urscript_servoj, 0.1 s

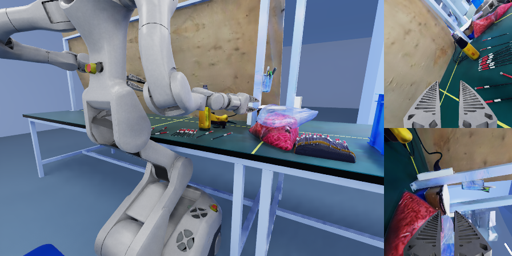R joints -107 -18 -7 -118 -66 -36 2, 573 -391 178, 93 -36 -11, 4 -20 98, 34. L joints 156 40 -48 -145 -2 -4 -22, 410 260 281, 83 -44 -35, -53 -40 -75, 54. Camera -435 -601 253, 84 50 -20, 51 -86 0
servoj([-1.8748, -0.3066, -0.1197, -2.0603, -1.1604, -0.6271, 0.0321]) # right
rq_move(183) # right
servoj([2.7237, 0.7006, -0.8418, -2.5224, -0.0354, -0.0713, -0.3833]) # left
rq_move(141) # left

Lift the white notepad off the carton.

servoj([-1.8271, -0.3239, -0.1317, -1.9850, -1.1841, -0.6140, 0.0008]) # right
rq_move(201) # right
servoj([2.6749, 0.7331, -0.8605, -2.4756, -0.0220, -0.1275, -0.4470]) # left
rq_move(159) # left
